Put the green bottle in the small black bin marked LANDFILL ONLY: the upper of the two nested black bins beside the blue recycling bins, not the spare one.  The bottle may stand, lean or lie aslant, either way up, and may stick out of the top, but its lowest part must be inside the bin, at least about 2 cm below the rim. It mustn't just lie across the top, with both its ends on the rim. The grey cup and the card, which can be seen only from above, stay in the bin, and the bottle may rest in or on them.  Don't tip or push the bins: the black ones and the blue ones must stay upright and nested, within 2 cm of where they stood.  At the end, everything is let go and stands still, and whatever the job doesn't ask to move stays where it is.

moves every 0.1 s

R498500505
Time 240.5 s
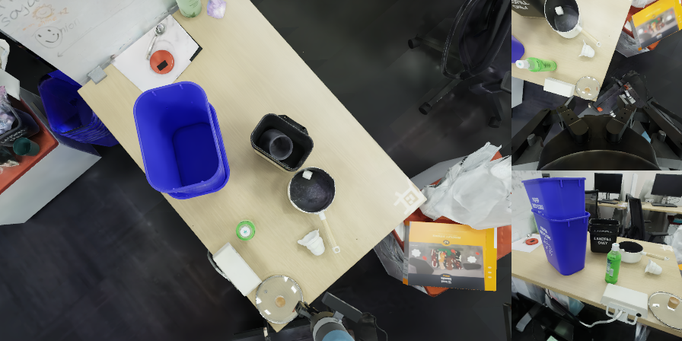C584 R543778179501600501587500450085

R493501519
R483504539
R470510562
R453520584
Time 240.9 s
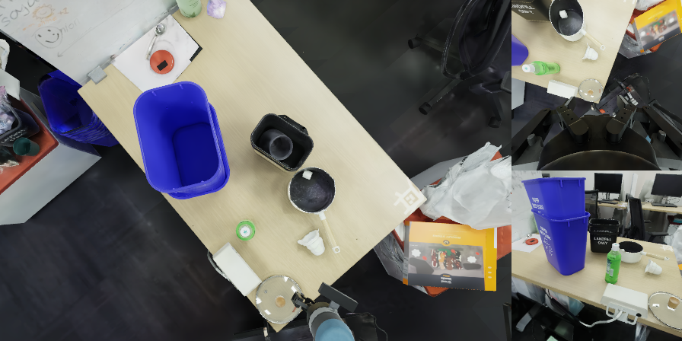C584 R540778187501600502587500450085

R435532600499500501500
R443530581
R429541584
R416553582
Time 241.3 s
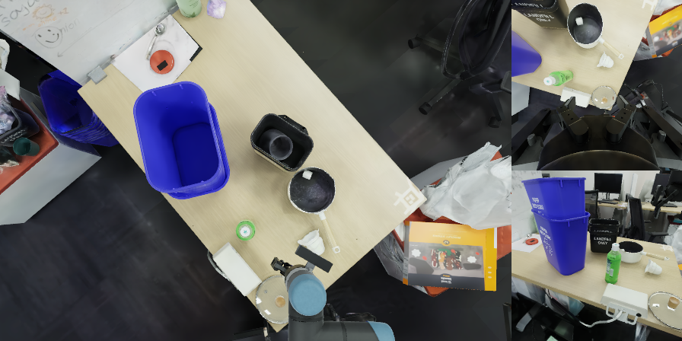C584 R526785208501600501587500450085

R430545563
R419554562
R416559554
R416560547
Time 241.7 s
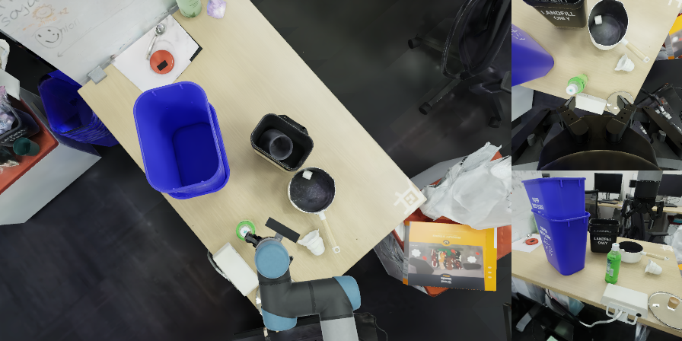C584 R507797224500600501587500450085

R429553536
R450538523
R469524513
R483514506
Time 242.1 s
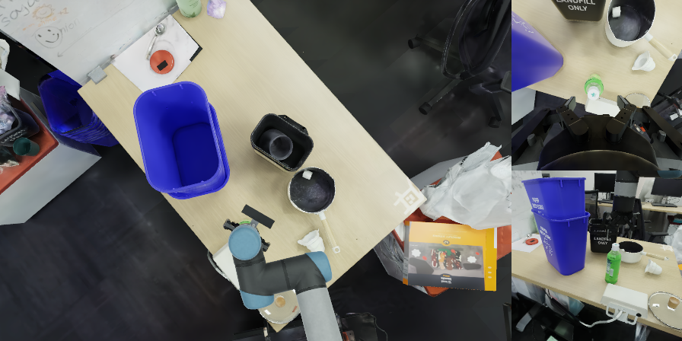C584 R493807231500600501587500450085

R492508503
R496505501
R498503500
R499502500
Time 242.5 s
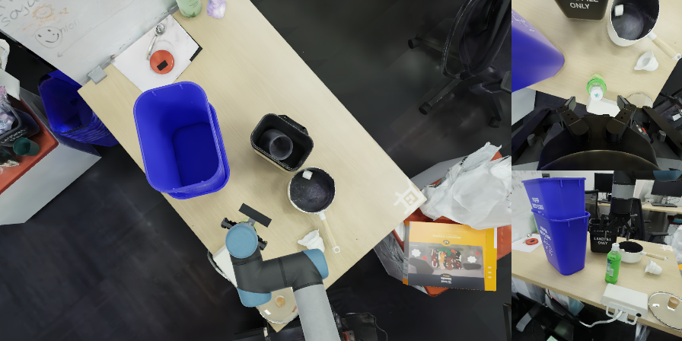C584 R492808232500600501587500450085

hold
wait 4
R500509500
R501528501
R502537501
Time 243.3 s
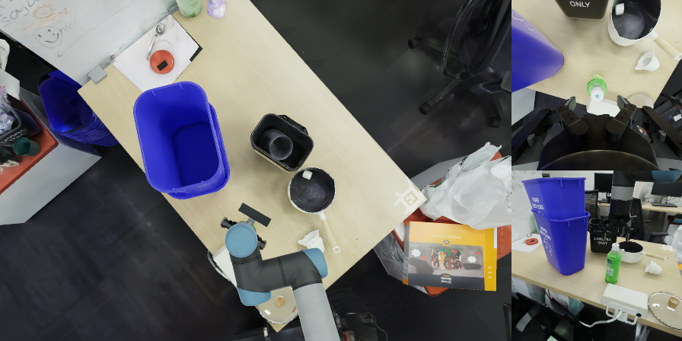C584 R492811232500600501587500450085

R502534500
R502525500
R502515499
R502509499
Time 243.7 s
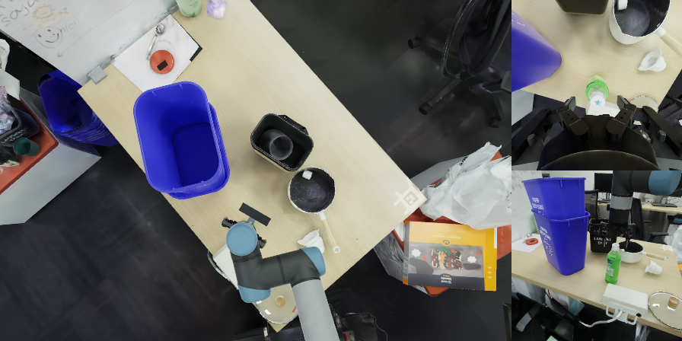C584 R492817232500600501587500450085

R502505499
R502503499
R501502499
R501501500
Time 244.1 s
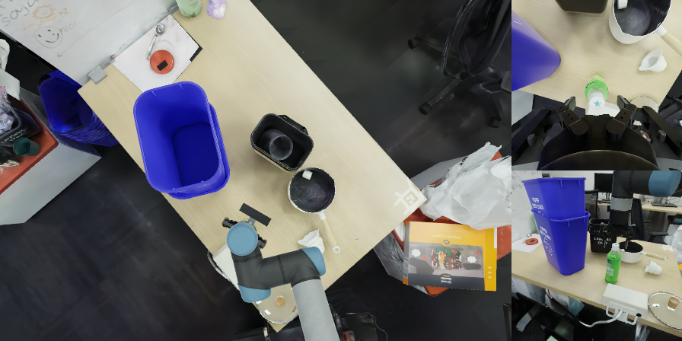C584 R492818232500600501587500450085

hold
hold
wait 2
R500499500499500500460
R500499500499500500460
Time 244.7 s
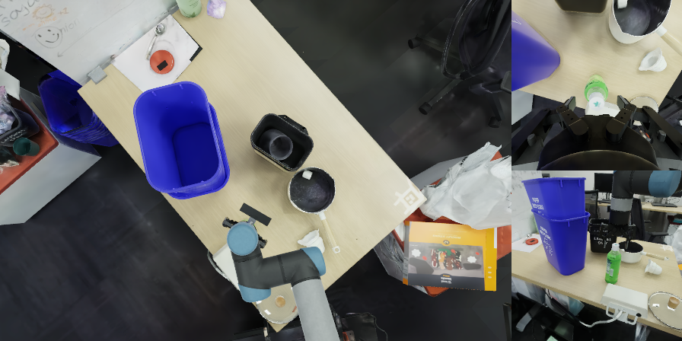C584 R492818232500600500587500450085

R500499500499500500460
R500498500
R500498501500500500460
R500499501500500500460
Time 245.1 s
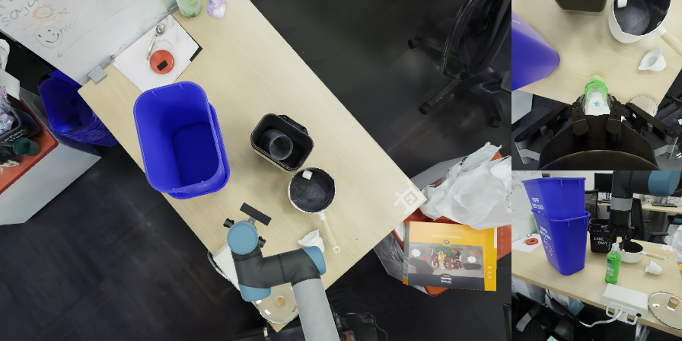C584 R492818232500600500587500450045

R500499501500500500460
R500500500500500500460
R500500500500500500468
R500500500500500500473
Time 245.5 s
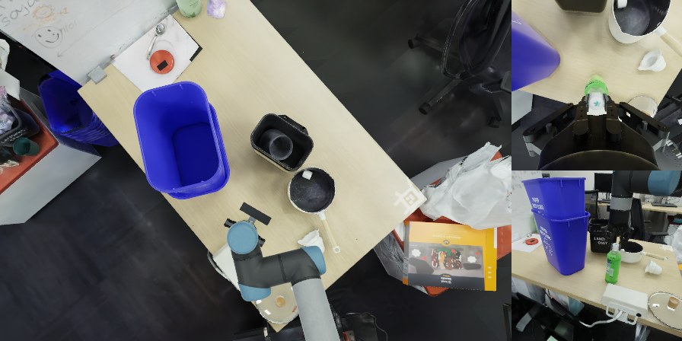C584 R492818232500600500587500450027

R500500500500500500473
R505489510501500502473
R521457535504500507490
R546413565508501513490
R544418561507501512490
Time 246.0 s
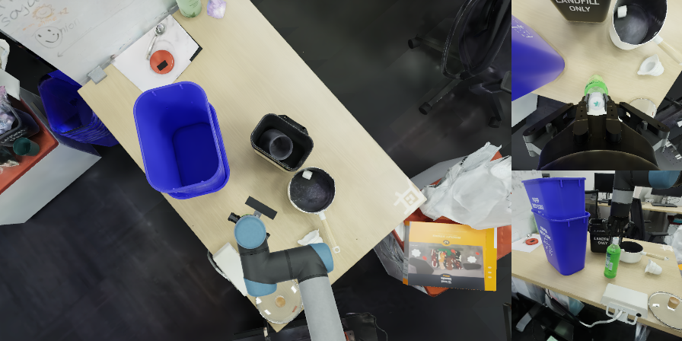C584 R496810239496600502586505450027

R568381575512501515490
R555405555510500511490
R573379558514500513490
R557405541511500510490
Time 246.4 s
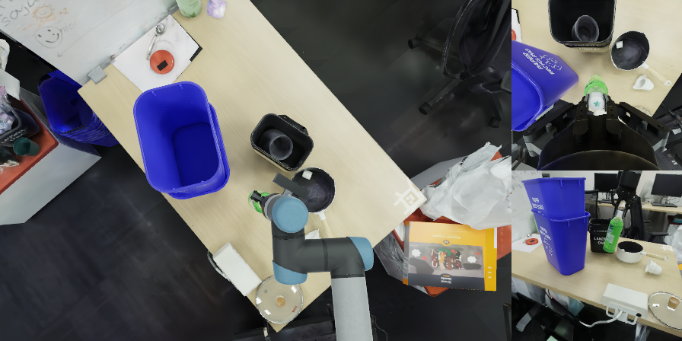C584 R511785255485598510585518450027

R567393539513500510490
R559405529512500508490
R545427520509500506490
R530450511507500503490
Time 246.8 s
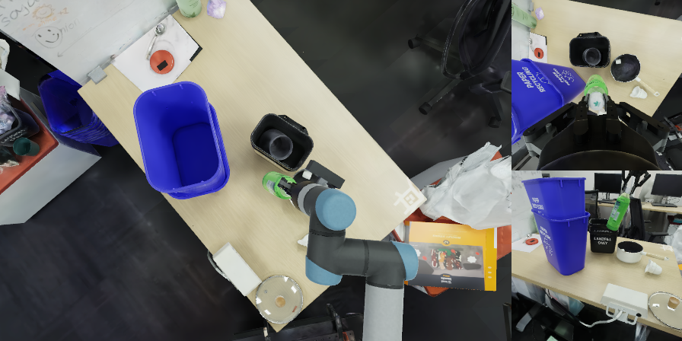C584 R525764263478596519583529452027

R516471505504500502490
R508484501
R503490500
R501493499
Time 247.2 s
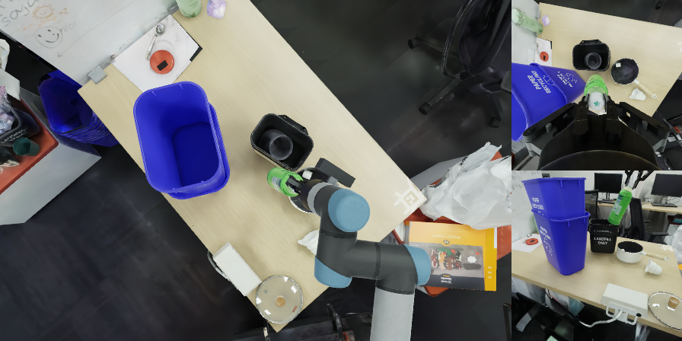C584 R528759264476595521583531453027

R500495499
R500497499
hold
hold
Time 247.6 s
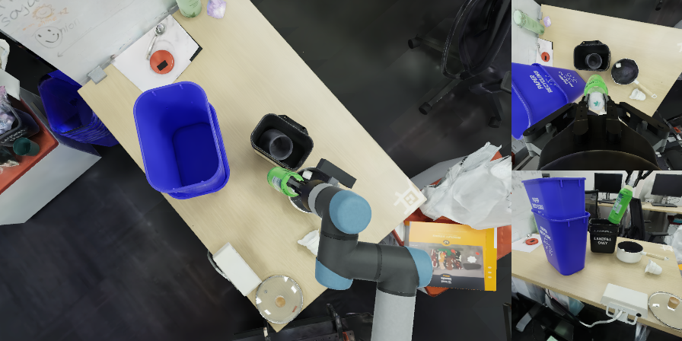C584 R528758264476595522583531453027

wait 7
R503502505
R506501511
R508501516
R511501519
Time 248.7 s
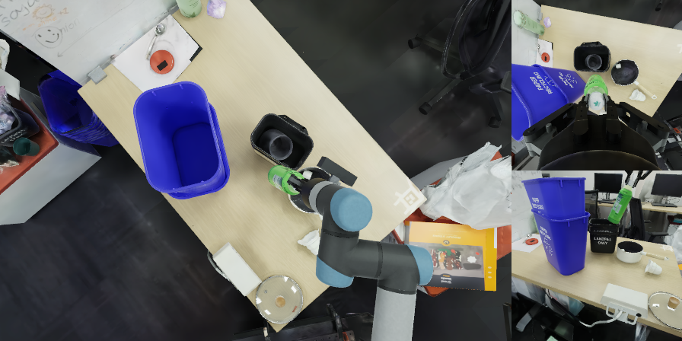C584 R529758266476595522583531453027

R512501521
R513501522
R512501522
R512503522
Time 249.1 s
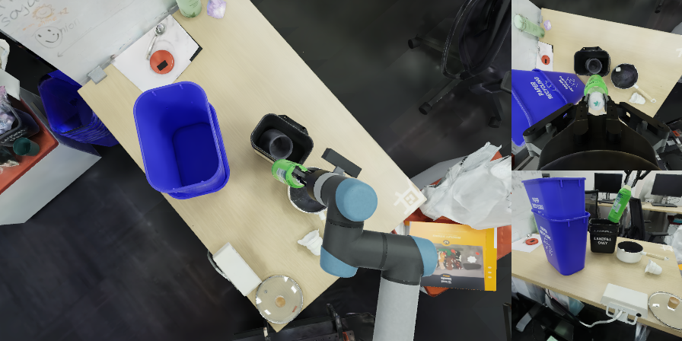C584 R532758270477595522583531453027

R511505522
R511507522
R511508522
R511508522
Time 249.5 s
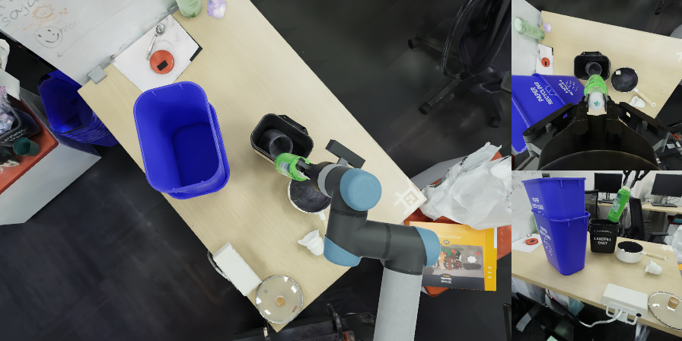C584 R534760275477595522583531453027

R511509522
R510508521
R508511519
R505514517
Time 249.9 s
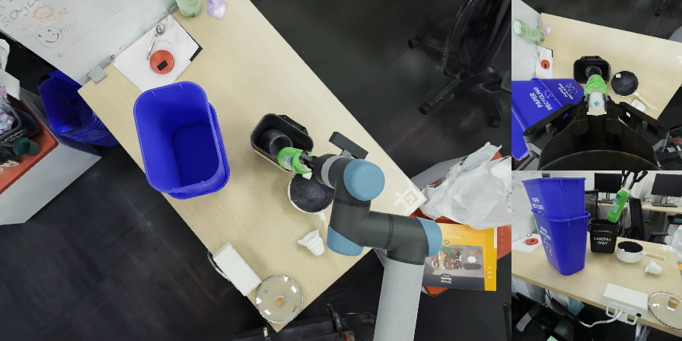C584 R536762280477595522583531453027

R504517516
R502519516
R502520516
R502521516
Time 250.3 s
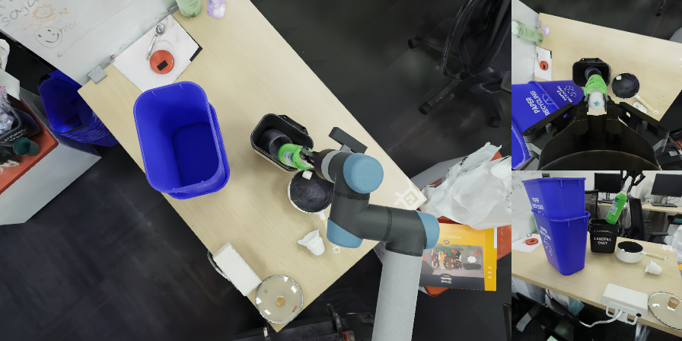C584 R537766284477595521583531453027

R501519515
R499520512
R497520510
R496522509
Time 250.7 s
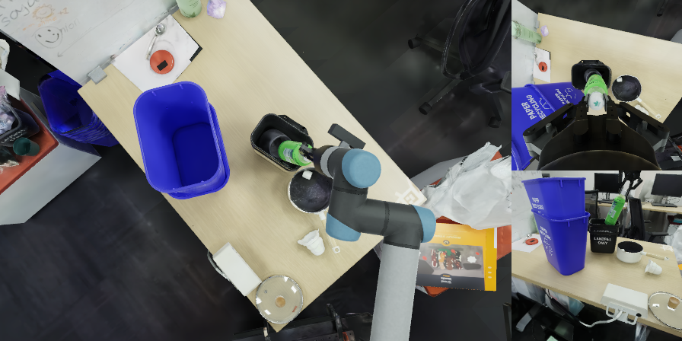C584 R537770287477595522583531453027

R495524508
R494525507
R494526507
R494525506
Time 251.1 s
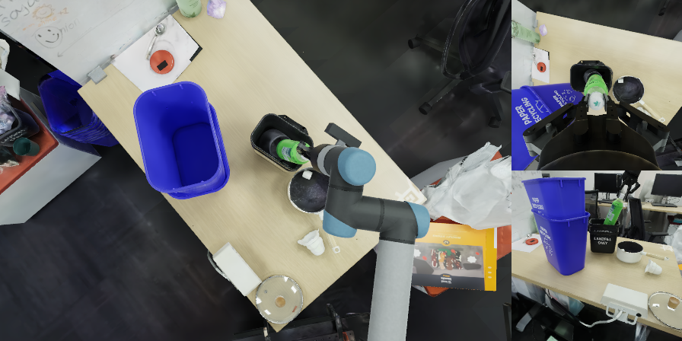C584 R536776288477595522583531453027

R492523507
R490522509
R489521510
R492522507501500501490
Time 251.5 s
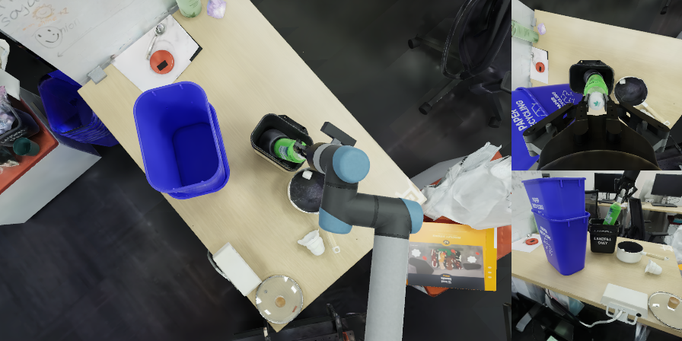C584 R534780290476595522583531453027

R496523504502500503490
R499524500504500504490
R501524498505500506490
R503521497505500506490
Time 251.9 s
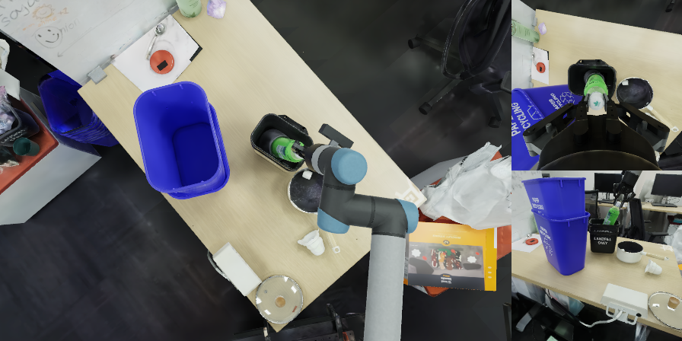C584 R533786290474593524582535454027

R504518496505500506490
R504513497504500505490
R503511498504500504490
R502510498504500504490
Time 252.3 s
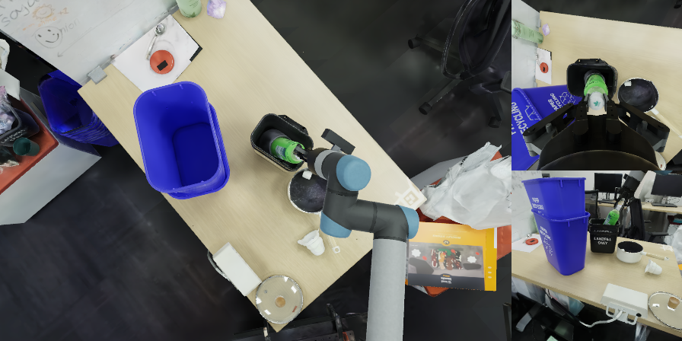C584 R534790290470591527580540455027

R502510499504500504490
R502509499504500503490
R502509499503500503490
R502507499503500503490
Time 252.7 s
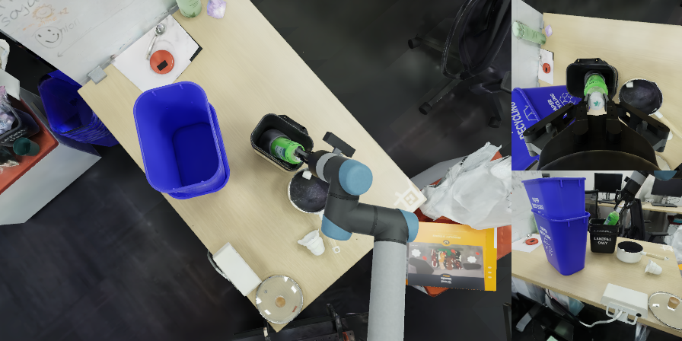C584 R534793290467590530579543457027

R501507499503500503490
R501506499503500503490
R501505499502500502490
R501504500
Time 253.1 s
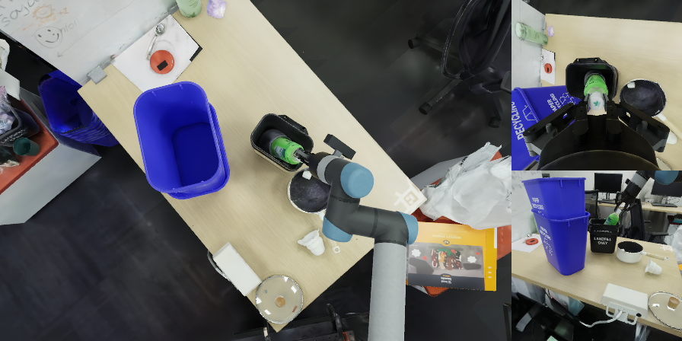C584 R534795289465588532578546457027

R501503500502500502490
R501503500
R501503500
R501502500
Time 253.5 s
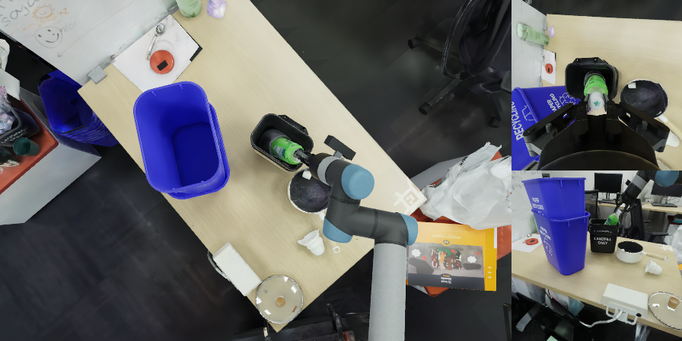C584 R534797289464588533577547458027

R501502500502500501490
R501502500
R501502500
R501502500502500502490
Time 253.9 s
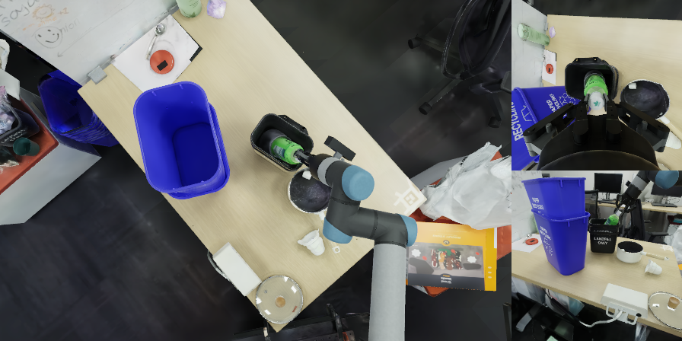C584 R535798289464587534577548458027

R501502500
R502502500
R502502499
R501501499
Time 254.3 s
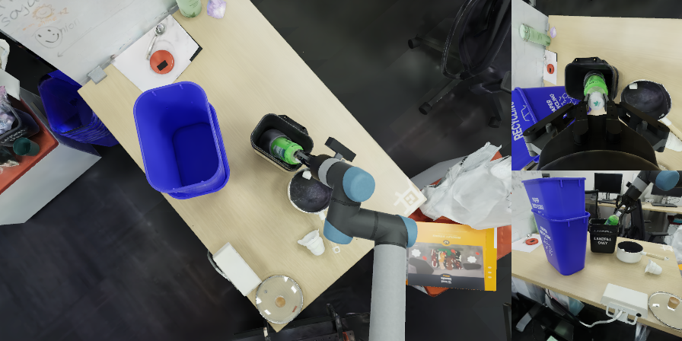C584 R535799289463586534577550459027

R501501500
hold
hold
hold
hold
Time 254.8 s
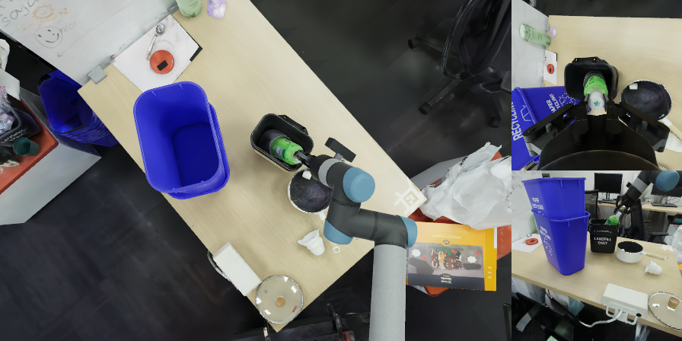C584 R535799289463586535576550459027

R501499500501500501540
R501499500501500501540
R503493497501500501540
R505488495500500500540
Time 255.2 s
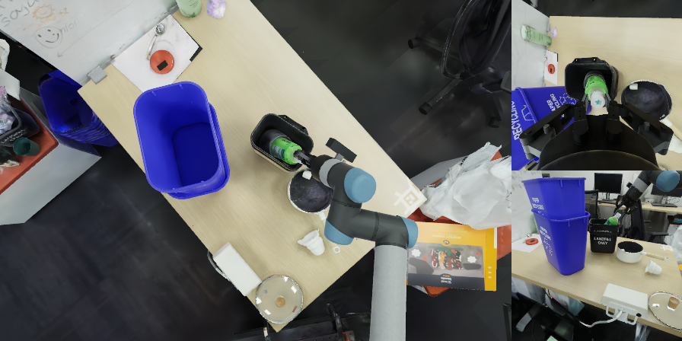C584 R535799289462586535576551459042

R507483493500500500540
R508481492500500500535
R509479491500500500521
R509478491500500500518
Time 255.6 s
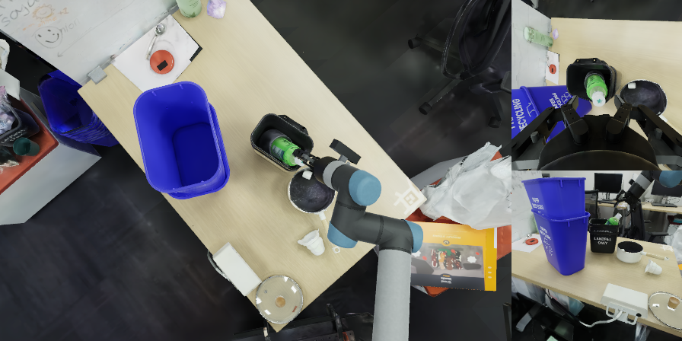C584 R537794287462585535576551459079

R509478491500500500510
R509478491
R507482493
R505486495
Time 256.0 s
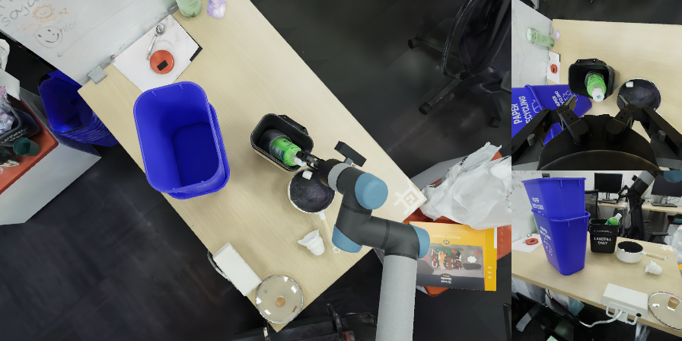C584 R539790285462585535576551459085

R503490497
R501494499
R500496500
R500497500
